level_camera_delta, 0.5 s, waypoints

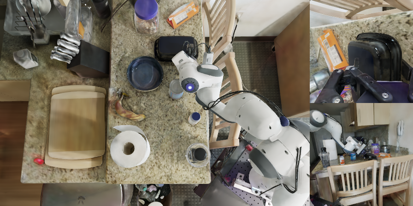R 160 1205 528, 9 71 70, -6 71 -70, 77. Camera 1253, -1 98 22, 100 1 0

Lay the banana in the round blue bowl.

R499497462468500502501
